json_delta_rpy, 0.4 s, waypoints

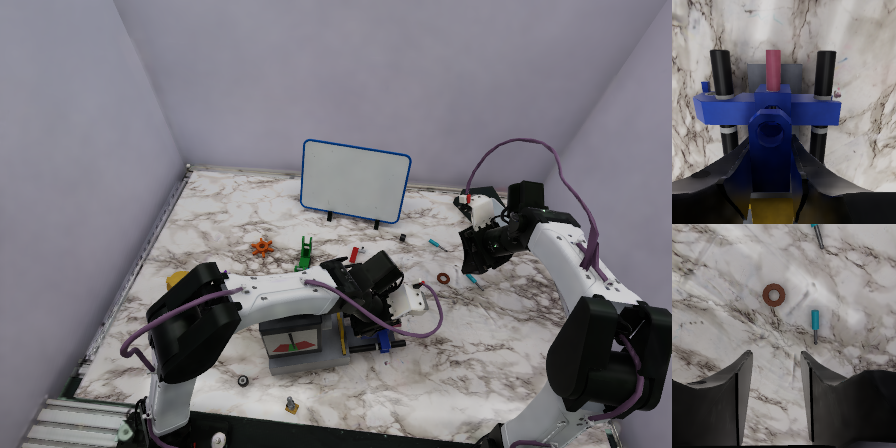R 396 -294 132, 40 30 -87, 59 -81 -1, 44. L 248 -69 59, 12 -49 -86, -97 -24 0, 28. Camera -77 5 810, 63 4 -78, 9 -100 3

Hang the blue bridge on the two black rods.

{"right": {"position": {"x": 0.1, "y": 0.1, "z": 0.0}, "rotation": {"roll": 0.0, "pitch": -0.1, "yaw": -0.1}}, "left": {"position": {"x": -0.7, "y": 0.8, "z": -1.3}, "grip": 0.49}}
